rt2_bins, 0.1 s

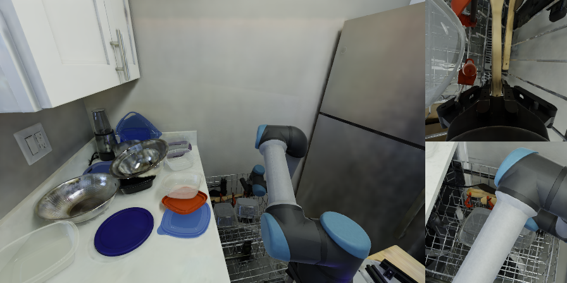R 694 -34 -352, 30 10 -95, 94 13 31, 21. Camera -245 415 540, 89 -17 -42, -19 -98 1

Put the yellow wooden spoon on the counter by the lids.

0 128 128 132 128 128 128 255
